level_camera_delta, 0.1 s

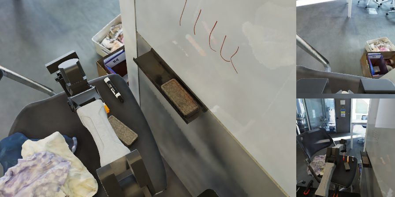R -251 761 477, -47 55 69, 82 -3 58, 11. Camera 829, 0 87 49, 100 0 0

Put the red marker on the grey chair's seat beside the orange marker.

R503543495492501498489
